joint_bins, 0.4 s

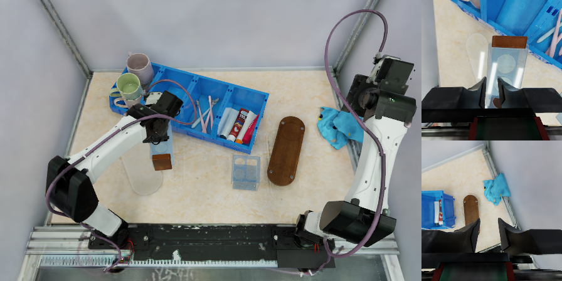R joints -22 77 94 -60 1 0, 309 -431 315, 67 -27 -69, -38 -92 0, 47. L joints -32 90 76 -57 -33 -36, 311 194 158, 52 31 -80, 21 -95 -23, 27. Camera -159 -26 964, 49 2 -87, 0 -100 -3

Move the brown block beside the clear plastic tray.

128 128 128 128 128 128 137 112 133 113 128 119 92 0
